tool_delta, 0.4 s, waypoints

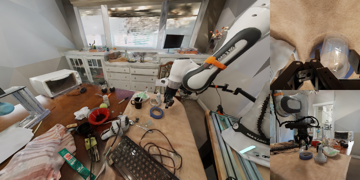R 238 419 465, -7 100 2, -7 1 -100, 46. Camera 518, 0 52 85, 100 0 0

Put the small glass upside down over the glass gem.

R550484489510550456460
